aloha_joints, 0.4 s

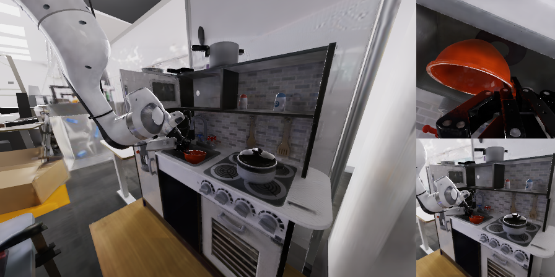R joints 21 37 -21 -123 -28 194 15, 688 49 69, 58 -3 -82, -27 94 -22, 8. Camera 281 -414 324, 75 60 -29, 62 -78 -1
[0.359, 0.641, -0.370, -2.139, -0.491, 3.387, 0.269, 0.10]

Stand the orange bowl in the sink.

[0.344, 0.707, -0.362, -2.099, -0.469, 3.415, 0.288, 0.00]
